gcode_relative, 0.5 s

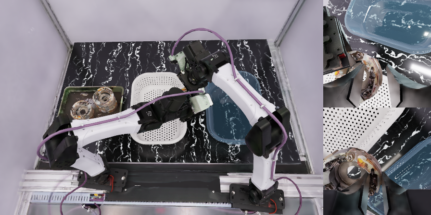R 336 -21 199, 28 32 -90, 77 -64 1, 21. L 266 -33 211, 58 -67 -46, -81 -47 -35, 40. Camera -161 -2 973, 47 10 -88, 13 -99 -4

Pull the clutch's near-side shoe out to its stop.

T1 G91 G1 X0.0 Y0.0 Z0.0 A0.0 B0.0 C0.0 S0.0
T2 G91 G1 X-0.1 Y0.5 Z-0.9 A0.0 B0.0 C0.0 S40.9
